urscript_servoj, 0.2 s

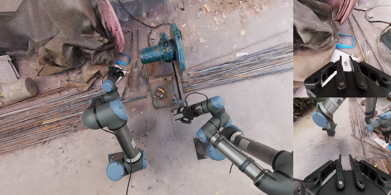R joints -58 -68 -145 -36 131 -61, 262 -119 322, -12 70 -70, 98 17 0, 29. L joints -80 -140 -106 12 71 23, 742 238 70, 61 -22 -76, -34 -94 0, 27. Camera 252 84 1467, 15 -3 -99, -18 -98 0
servoj([-1.0186, -1.1933, -2.5316, -0.6309, 2.2934, -1.0710]) # right
rq_move(171) # right
servoj([-1.4000, -2.4375, -1.8491, 0.2080, 1.2478, 0.3959]) # left
rq_move(177) # left

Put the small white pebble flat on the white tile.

servoj([-1.3993, -2.4155, -1.8569, 0.1930, 1.2473, 0.3967]) # left
rq_move(178) # left
